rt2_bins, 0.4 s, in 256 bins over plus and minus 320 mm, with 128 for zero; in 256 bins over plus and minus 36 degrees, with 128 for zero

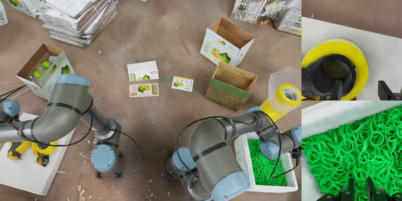R 61 -641 134, 1 1 -100, -94 33 0, 20. L 176 710 162, 0 0 -100, 100 -1 0, 54. Camera -231 -43 1269, 46 1 -89, 1 -100 -1

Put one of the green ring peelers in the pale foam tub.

0 128 128 128 127 128 128 122 128 128 128 128 128 128 99
